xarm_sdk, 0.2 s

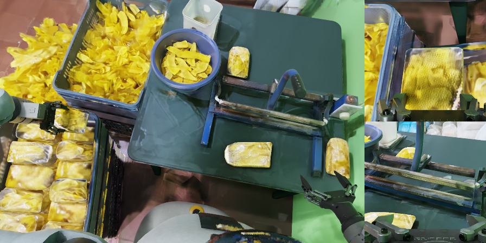R 292 -318 215, 77 24 -58, 28 -96 -3, 103. L 370 531 98, 24 -22 -95, -97 -7 -23, 72. Camera 110 63 1027, 33 5 -94, 16 -99 0
right.set_servo_cartesian([292.1, -317.9, 215.3, -176.9, -54.2, 13.6])
right.set_gripper_position(850)
left.set_servo_cartesian([369.6, 531.1, 97.5, -166.6, -13.2, -88.9])
left.set_gripper_position(592)

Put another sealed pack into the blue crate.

left.set_servo_cartesian([357.6, 542.3, 90.9, -166.6, -13.2, -87.8])
left.set_gripper_position(425)
